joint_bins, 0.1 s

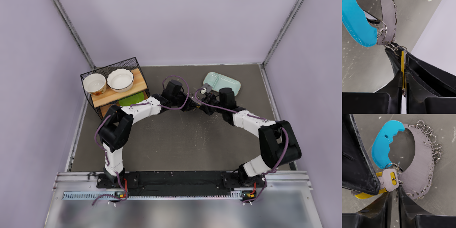R joints 18 87 44 10 -26 -17, 360 -118 100, 57 65 -50, 75 -66 0, 9. L joints -40 110 77 -7 17 -87, 351 -90 133, 37 -69 -62, 46 -44 77, 4. Camera -165 16 960, 49 3 -87, 0 -100 -3

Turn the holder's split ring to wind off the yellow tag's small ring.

127 128 124 138 125 130 26 128 127 126 130 125 125 0
